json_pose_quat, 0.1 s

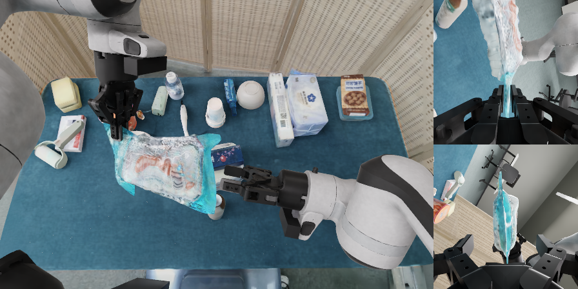R 362 -8 366, 11 99 -1, -54 7 84, 85. L 432 218 393, -69 6 -73, -68 29 67, 10. Camera 234 -2 865, 37 3 -93, 10 -100 0
{"right": {"position": [0.362, -0.008, 0.366], "rotation": [0.236, -0.165, 0.691, 0.663], "gripper": 0.085}, "left": {"position": [0.432, 0.218, 0.393], "rotation": [0.281, 0.546, -0.751, -0.242], "gripper": 0.010}}

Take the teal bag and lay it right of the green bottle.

{"right": {"position": [0.367, 0.043, 0.360], "rotation": [0.229, -0.170, 0.692, 0.663]}, "left": {"gripper": 0.000}}
